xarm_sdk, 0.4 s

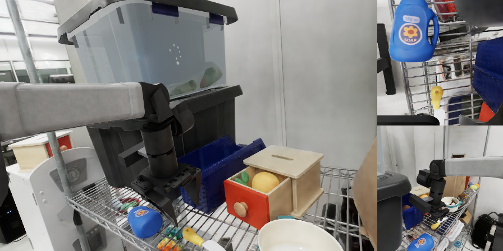R 518 34 77, 14 14 -98, 99 -4 14, 66. Camera 258 -253 345, 72 66 -21, 65 -75 -15
arm.set_servo_cartesian([518.2, 33.5, 77.5, 172.0, -8.4, 88.9])
arm.set_gripper_position(756)

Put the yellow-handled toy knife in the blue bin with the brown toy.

arm.set_servo_cartesian([510.3, 33.8, 61.6, 175.0, -7.5, 88.8])
arm.set_gripper_position(758)
